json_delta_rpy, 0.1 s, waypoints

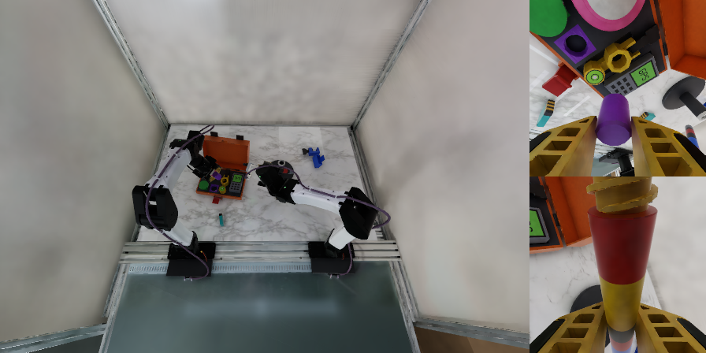R 330 -6 178, 84 23 -49, 55 -37 75, 21. L 305 214 152, 9 -35 -93, 76 -58 29, 27. Camera -172 13 969, 50 -2 -87, -1 -100 2

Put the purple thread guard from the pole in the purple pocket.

{"right": {"position": {"x": -0.1, "y": 1.9, "z": -0.2}, "rotation": {"roll": 0.5, "pitch": -0.7, "yaw": -0.2}, "grip": 0.00}, "left": {"position": {"x": 0.3, "y": 30.0, "z": -60.0}, "rotation": {"roll": 17.5, "pitch": 3.3, "yaw": 4.8}, "grip": 0.19}}
